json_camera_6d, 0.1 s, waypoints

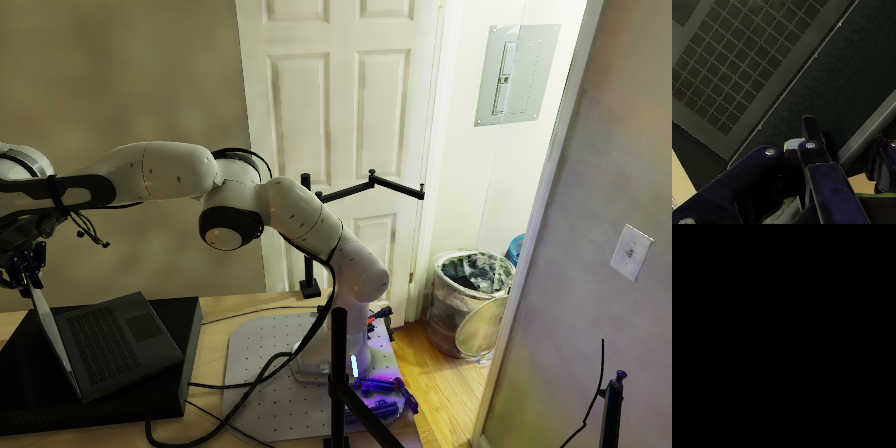R -672 142 962, 5 86 51, -26 51 -82, 22. Camera 954, 0 -86 -52
{"arm": {"position": [-0.672, 0.142, 0.962], "rotation": [0.966, 0.094, -0.242, -0.255, 0.507, -0.824], "gripper": 0.022}}

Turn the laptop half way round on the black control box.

{"arm": {"position": [-0.672, 0.166, 0.939], "rotation": [0.988, -0.092, 0.121, 0.152, 0.525, -0.838], "gripper": 0.000}}
